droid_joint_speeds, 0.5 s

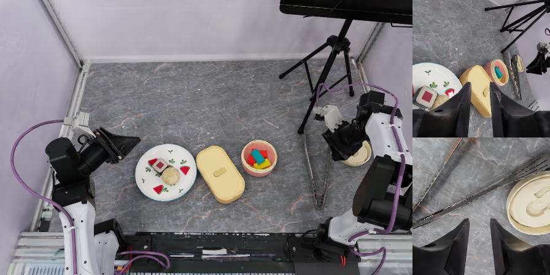R joints -18 89 65 -58 -17 -60, 272 -368 91, 22 24 -95, 69 -72 -2, 27. L joints 20 38 29 -9 52 -36, 247 236 230, 82 -54 -18, -25 -62 74, 21. Camera -169 7 969, 49 3 -87, 1 -100 -3

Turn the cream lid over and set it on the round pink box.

[-0.21, 0.14, 0.01, 0.07, -0.08, -0.25, 0.67, 0.00, 0.00, 0.00, 0.00, 0.00, 0.00, 0.75]
